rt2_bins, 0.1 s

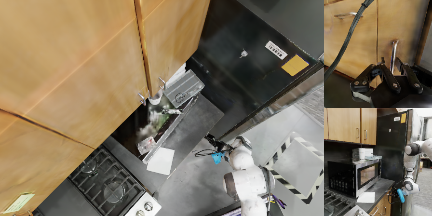R 590 -81 -102, 80 38 -46, 42 19 89, 36. Camera 437 300 1589, 26 -10 -96, -37 -93 0

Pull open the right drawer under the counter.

0 128 128 128 128 128 128 153
